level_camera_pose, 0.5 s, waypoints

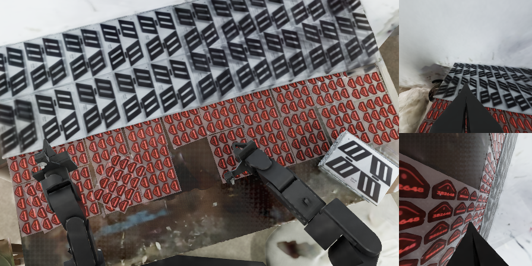R 115 1340 347, -50 61 61, -41 -79 45, 0. L -405 1114 293, -42 18 89, 91 0 42, 0. Camera 1373, 0 96 28, 100 0 0
R529835337450561561459421545000 L399778323458518589591500542000

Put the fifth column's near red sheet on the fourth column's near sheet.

R529843331451565558458424550000 L399778323458518589591501542000
